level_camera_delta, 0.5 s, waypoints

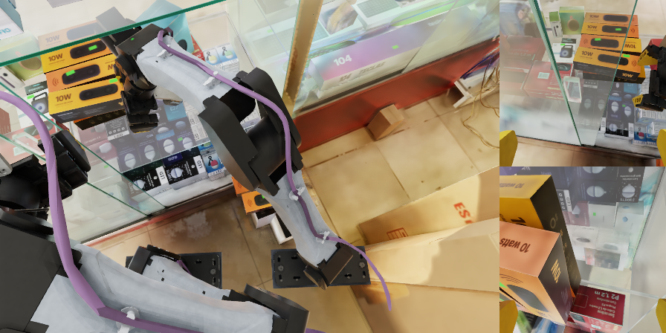R -270 558 362, -50 86 9, 29 27 -92, 92. L -298 340 135, -44 54 72, 86 2 52, 93. Camera 1137, 1 94 35, 100 -1 0

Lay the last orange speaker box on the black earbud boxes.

R451515548525505496501 L500500500500500500500
